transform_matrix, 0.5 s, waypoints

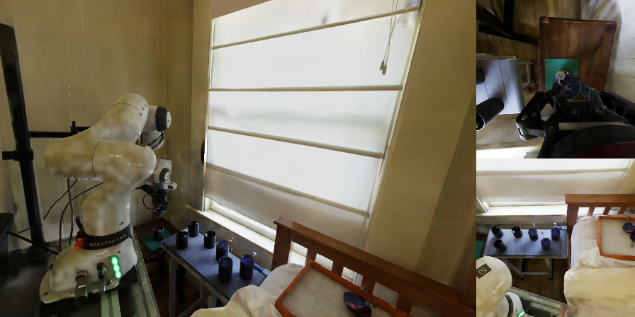R 267 546 -79, -13 -1 -99, -25 97 3, 61. Camera -13 -613 556, 59 78 -22, 81 -58 7
matrix: -0.959 -0.252 -0.126 0.267 -0.254 0.967 -0.006 0.546 0.123 0.026 -0.992 -0.079; gripper: 0.061

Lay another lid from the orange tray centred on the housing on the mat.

matrix: -0.964 -0.242 -0.109 0.270 -0.240 0.970 -0.025 0.556 0.112 0.002 -0.994 -0.169; gripper: 0.021
